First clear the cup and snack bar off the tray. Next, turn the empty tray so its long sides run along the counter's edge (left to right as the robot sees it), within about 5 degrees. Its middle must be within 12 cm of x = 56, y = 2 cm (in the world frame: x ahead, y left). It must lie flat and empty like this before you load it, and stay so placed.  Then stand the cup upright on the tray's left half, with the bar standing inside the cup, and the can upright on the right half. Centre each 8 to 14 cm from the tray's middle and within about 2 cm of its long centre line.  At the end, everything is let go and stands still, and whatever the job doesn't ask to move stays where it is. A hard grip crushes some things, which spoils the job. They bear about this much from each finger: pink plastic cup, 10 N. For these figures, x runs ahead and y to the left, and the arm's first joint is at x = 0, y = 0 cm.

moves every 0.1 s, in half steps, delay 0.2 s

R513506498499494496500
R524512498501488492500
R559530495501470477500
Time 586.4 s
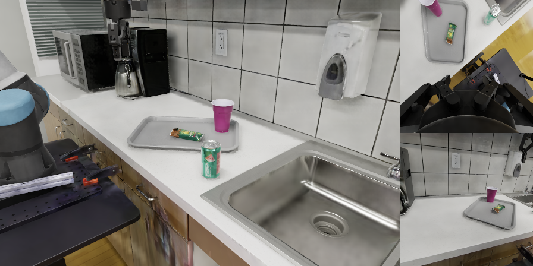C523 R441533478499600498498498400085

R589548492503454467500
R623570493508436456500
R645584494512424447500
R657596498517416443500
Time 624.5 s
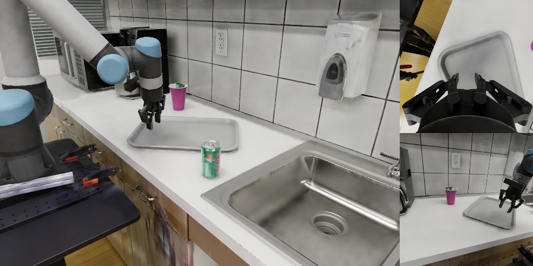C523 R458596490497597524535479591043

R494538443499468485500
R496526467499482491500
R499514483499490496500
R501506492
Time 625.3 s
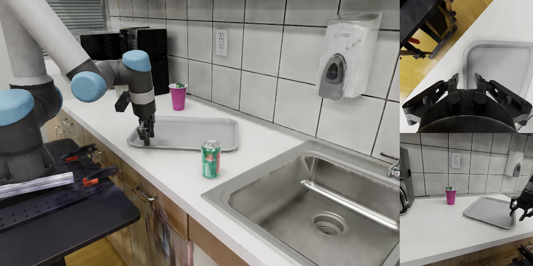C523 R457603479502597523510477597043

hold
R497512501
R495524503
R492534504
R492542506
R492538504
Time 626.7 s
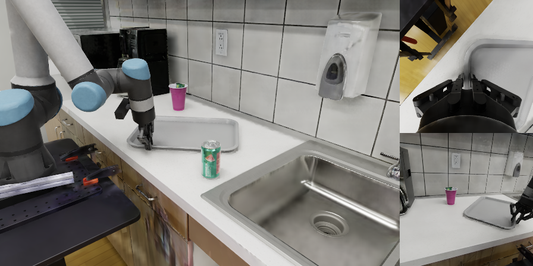C523 R456609479503597522511478597015

R458480549500540500485
R443484576500558500490
R434488596500572500490
R434492615500582500490
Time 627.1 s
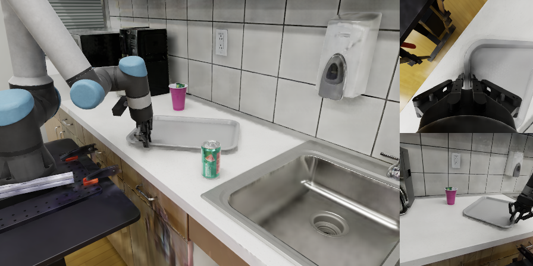C523 R453607483505598522521478595015

R438494627501588498490
R449500626501586498490
R462502624503582499490
R475504604503566499490
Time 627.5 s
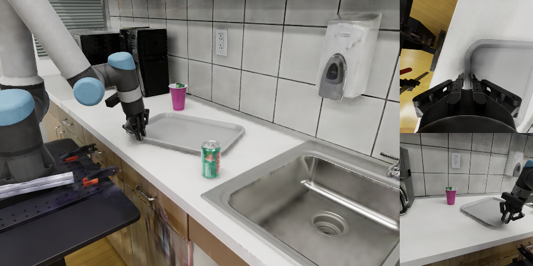C523 R445606496511598518552478583015

R484504583503552499490
R491506556503534499490
R497508535500520500490
R499506521500510500523
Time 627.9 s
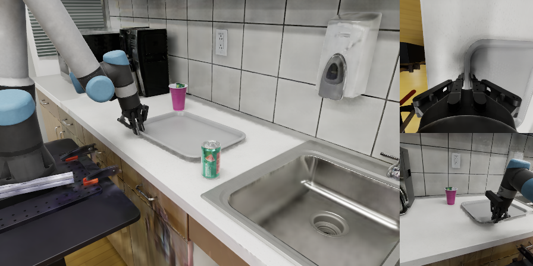C523 R442607508516598515572478566015

R500506513500506500523
R502504507500502500523
R501502504500502500523
R501500504500500500514
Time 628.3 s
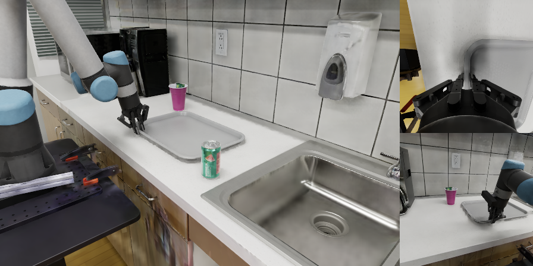C523 R441608510517598514575478563024

R501498504
R503498505
R501498504
hold
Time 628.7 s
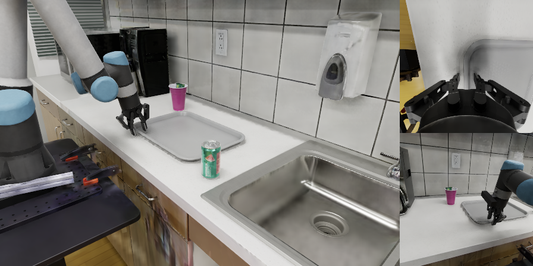C523 R441608510517598514575478563038

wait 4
R501486498
R501472498
R509456511505500504500
R519442525509502510500
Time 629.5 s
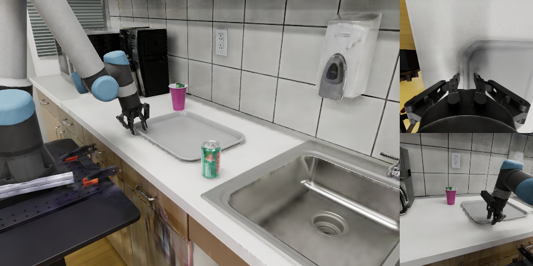C523 R441608510517598514575478563038

R545448562523502525500
R567456595535502539500
R588470625546500551540
R605478645553500560540
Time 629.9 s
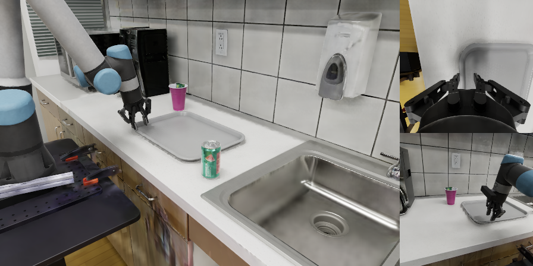C523 R444602515511598519576480561038

R614486657558498566540
R619488661562498567540
R622490664563496568531
R624490665565496569516
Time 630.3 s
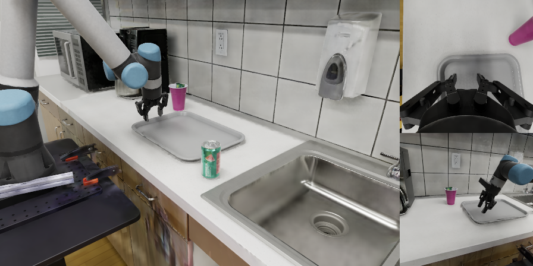C523 R456600533486591540580487558069

R624490665566494567507
R624492665566494567506
R620492657564494562500
R615492647560494559500
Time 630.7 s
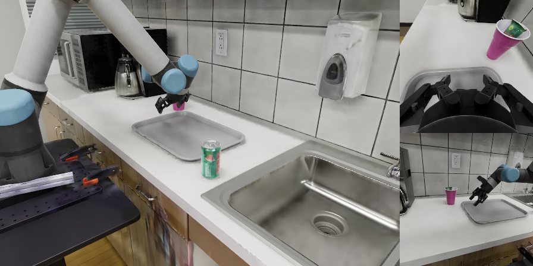C523 R470599553461569561581495558084

R595494619550494546500
R577496592540496537500
R552498560528498524500
R530500536516500514500
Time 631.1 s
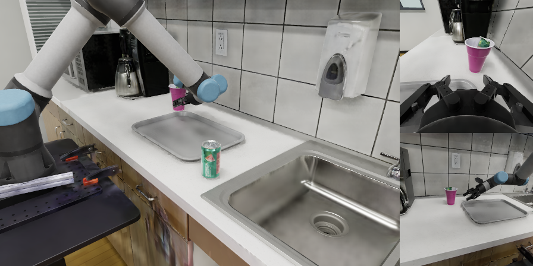C523 R482598569446543572580500560084

R516500520508500507500
R508502509
R504502506
R501502503
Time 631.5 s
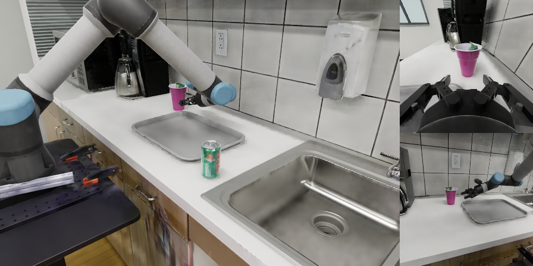C523 R486597574443535575580500560084

hold
hold
hold
hold
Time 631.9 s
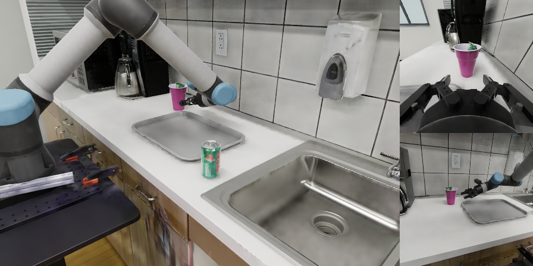C523 R486598574443534575580500560084

hold
R492500510
R485500520
R465500547
R446502571
R431504591
R421506602
R429504592500500500494
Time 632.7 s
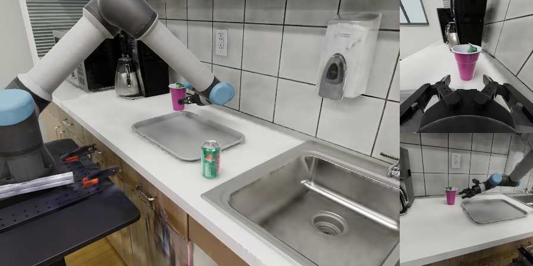C523 R482597580444535575580500560084

R438504578500500500494
R457490553499500502494
R473476531
R485452514
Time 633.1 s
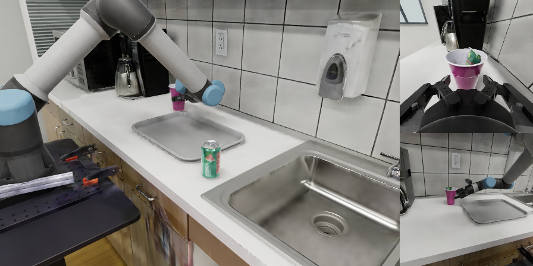C523 R474598591444535575580499560078

R490430503
R493416472500506500500
R490412442500512500500
R486428392500522500500
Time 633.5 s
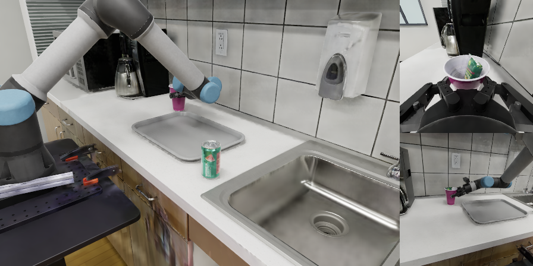C523 R472592593443534575580500560078

R485446351500530500500
R482466316500536500500
R478480296500538500500
R477492287500540500500
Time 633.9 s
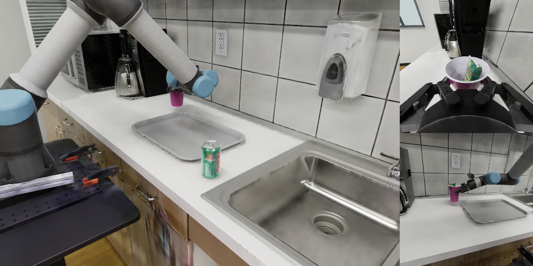C523 R471585580450534580585500553078

R476500285500540500500
R478516304500538500500
R479530324500534500500
R484540372501524498500
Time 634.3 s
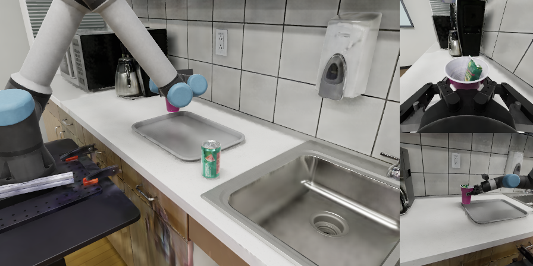C523 R469584555464534587592500538078

R489546414501516498500
R493536451501510498500
R496524473
R498516487
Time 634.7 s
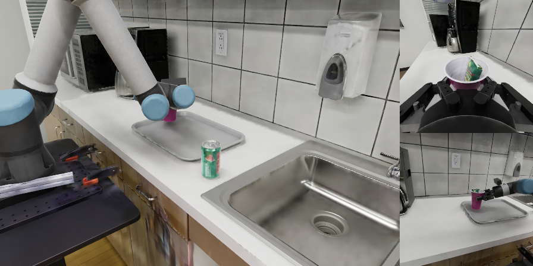C523 R467589540472534590596500529078

R499508491
R499504496
R499502496
hold
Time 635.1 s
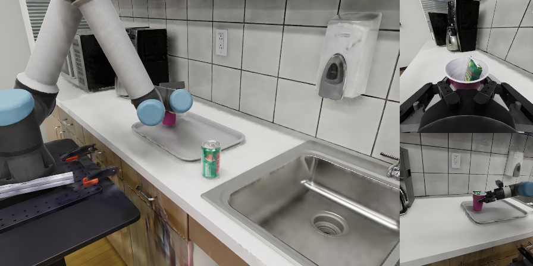C523 R467591539474534590596499528078

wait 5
R499512502
R499524502
R499536502500500500506
R500544500500500500506
R503536486500500500506
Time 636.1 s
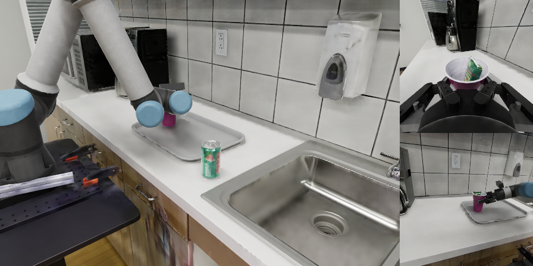C523 R467592538474534590596500528078

R508526471500500500506
R519516431
R532508395
R546490357498500499500
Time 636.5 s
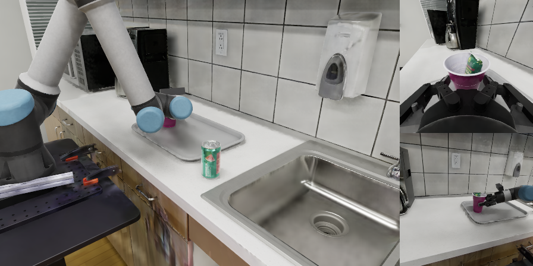C523 R467597536474534590596500528084

R557472333496498499500
R569452316492498497500
R576438308491498497500
R580430301489498494500
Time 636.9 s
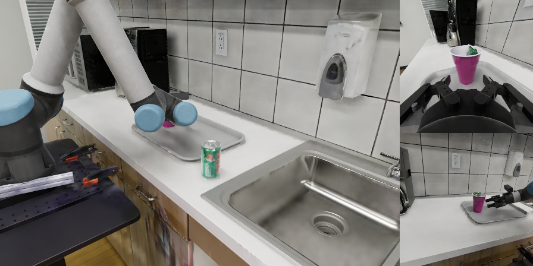C523 R473596519474535590596501528084

R583428298487500494500
R587432295485500493500
R587438293485500493500
R588446291483500494500
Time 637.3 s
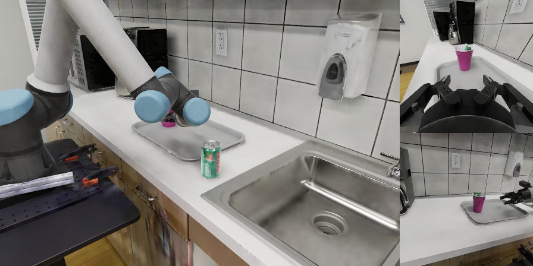C523 R483588496474540588596501528084

R588454289481500494500
R589462287479500493500
R592470286477500492500
R592480286475498492500
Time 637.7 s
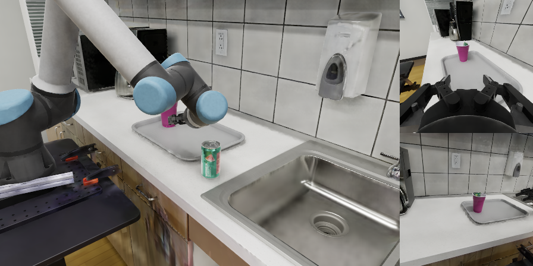C523 R493583471475547585596501528084

R592488284475498492500
R587496293475498492500
R584504303475500492500
R568506337479500493500
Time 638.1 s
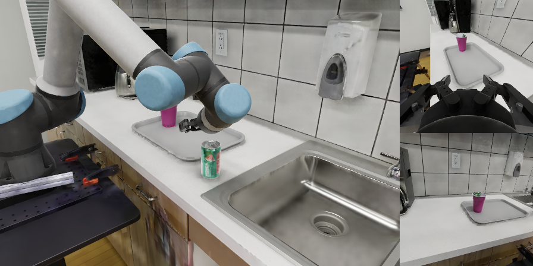C523 R504580446477556580596500528084

R554508371483500494500
R537506415489500496500
R524504449492500497500
R513502473
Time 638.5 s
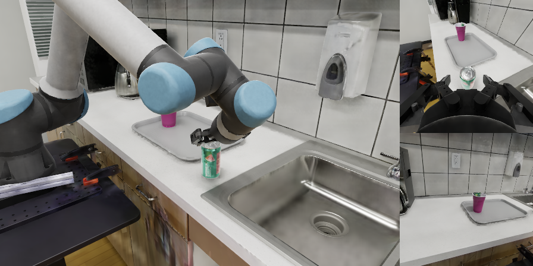C523 R512581427478563575596500528084

R509500486
R507500492
R506500496
R503500497
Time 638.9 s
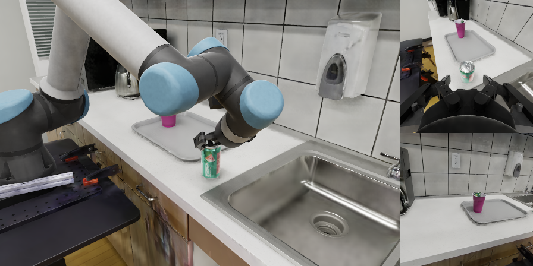C523 R513581424479564574596500528084

hold
hold
hold
hold
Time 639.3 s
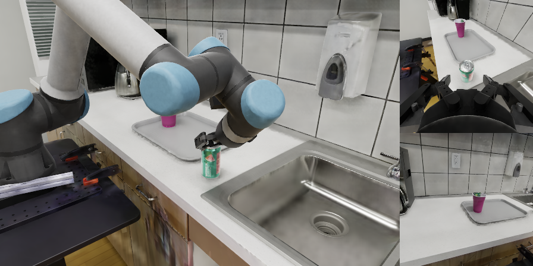C523 R514581424479565573596500528084

hold
R497510509
R494518519
R486542546
R479562569
R475572580
R473576586
R477568574
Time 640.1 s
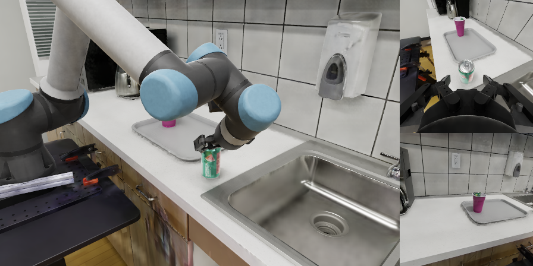C523 R512586428479565573596500528084

R479558562
R485538544502500501460
R490520530502500501460
R492508518502500501460
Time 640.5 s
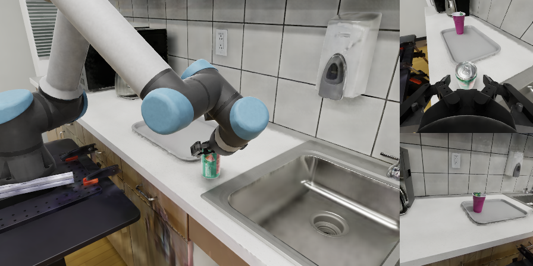C523 R510594436479565573596500528084

R494500513
R495486509501500503460
R496472507501498503460
R495450528499498502460
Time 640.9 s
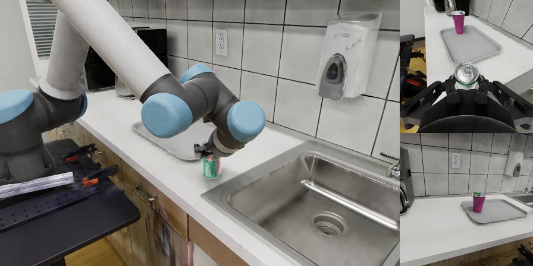C523 R510595438479565574596500527054

R495428547500498500460
R491430594
R487438637
R483458676
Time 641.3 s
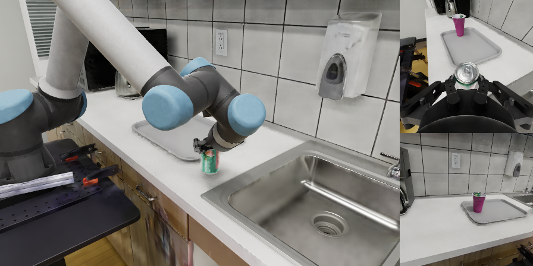C523 R509589441478564573596500528054

R480474702
R477488716
R475498722
R476512707
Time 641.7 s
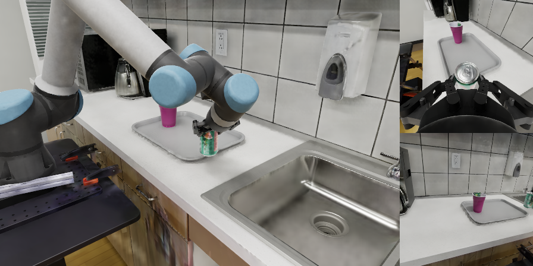C523 R508585461478565573596500528054

R477526693
R480536645
R484544604
R487536563
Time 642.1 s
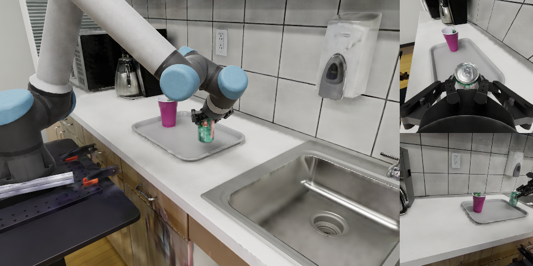C523 R506587485479565573596500528054

R490526537
R493516521
R494508513
R496504507
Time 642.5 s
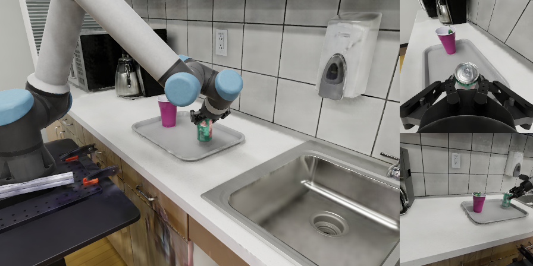C523 R505591492479565573596500528054

R495500503
hold
hold
R501496498
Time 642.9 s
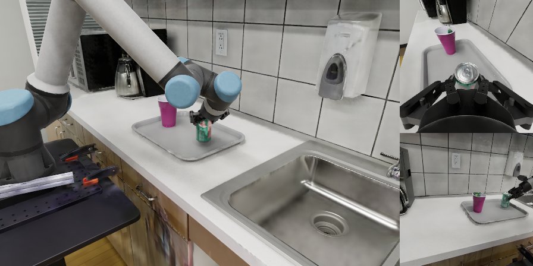C523 R504592494478564573596500528054

R501496496
R503496497
R503496497
R503496497
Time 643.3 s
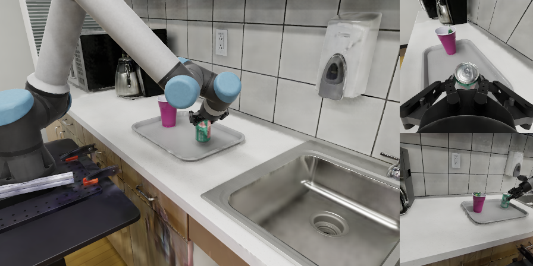C523 R504592494478564574596500528054

R503498499
R503498499
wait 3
R502508501
R502514501
R502514501
R500514500
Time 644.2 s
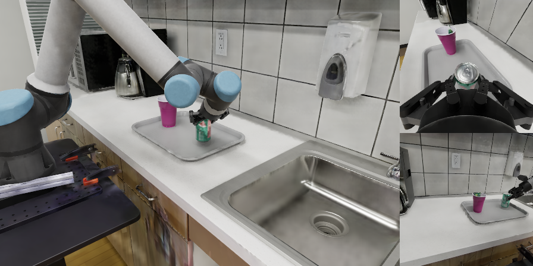C523 R504591493479564573596500528054

R497512501499500502531
R497510501499500502531
R496508501499500502531
R497506501501500503531
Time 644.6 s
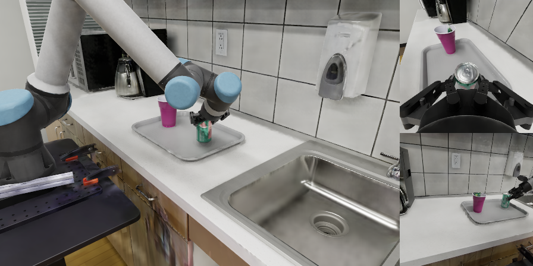C523 R505592493479565573596499528054

R499494491502500501524
R502484482502500501508
R512458453
R521432427
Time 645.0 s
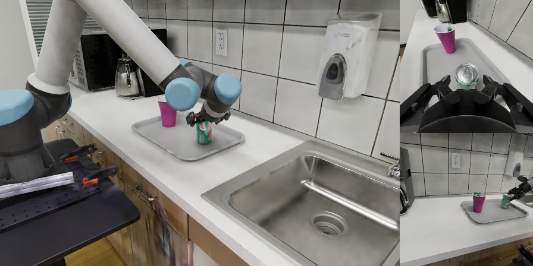C523 R504593493478564573596500528084

R530412405
R533398391
R531408403
R526422418
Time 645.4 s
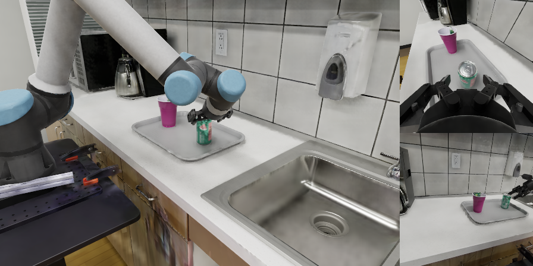C523 R507586484478564574596501528084

R517444444
R512462466
R506476481
R503484491
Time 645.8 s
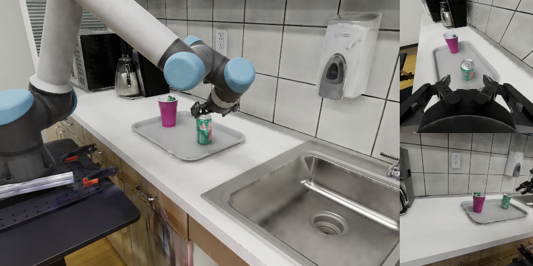C523 R509578475478564574596501528084

R502488494
R503488497
R503490497
R503492499
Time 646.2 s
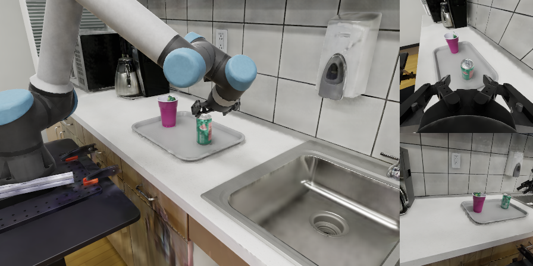C523 R510577474478564574596500528084

R501496498
hold
hold
hold
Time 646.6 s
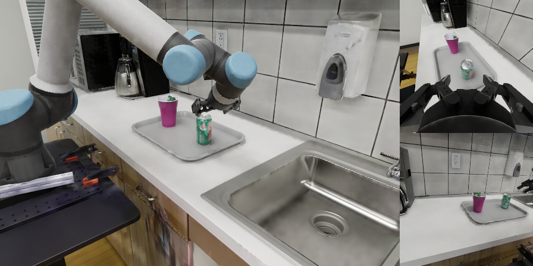C523 R510576474479564574596500528084

hold
hold
hold
hold
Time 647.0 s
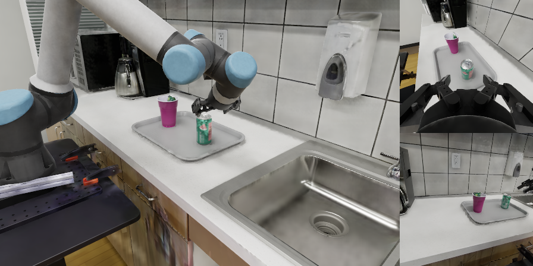C523 R510576474479564574596499528084

hold
hold
hold
hold
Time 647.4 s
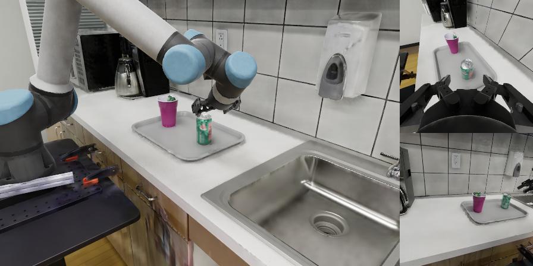C523 R510576474479564574596499528084

hold
hold
hold
hold
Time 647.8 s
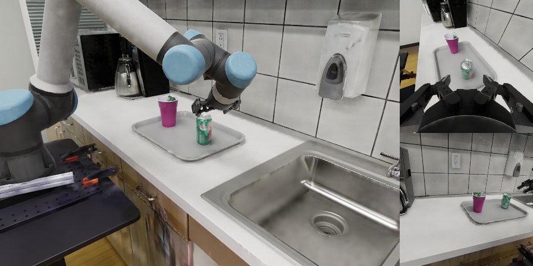C523 R510576474479564574596500528084

done
